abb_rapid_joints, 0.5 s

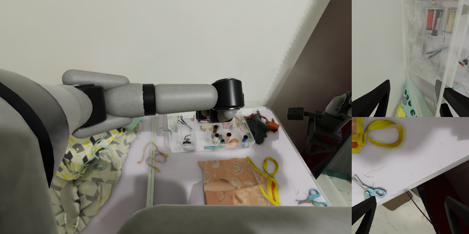R joints -41 85 -51 -116 12 44 -55, 409 -388 140, 0 1 -100, 87 -49 0, 83. L joints -55 14 -73 -108 15 88 5, 519 -30 205, 70 7 -71, -71 -8 -70, 55. Torso joints 587. Base. Camera 65 61 607, 70 0 -72, 1 -100 1
T_ROB_R: MoveAbsJ [-40.6,85.2,-51.1,-115.7,11.7,44.1,-55.0], vmax, fine, tool0;
T_ROB_R: g_MoveTo 83.1;
T_ROB_L: MoveAbsJ [-55.4,14.4,-73.2,-108.0,15.0,87.6,5.0], vmax, fine, tool0;
T_ROB_L: g_MoveTo 54.8;
Set_torso [587.2];
Set_base [0.0,0.0,0.0];

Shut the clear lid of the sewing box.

T_ROB_R: g_MoveTo 84.3;
T_ROB_L: MoveAbsJ [-45.6,14.0,-75.3,-108.3,11.8,88.4,11.1], vmax, fine, tool0;
T_ROB_L: g_MoveTo 55.4;
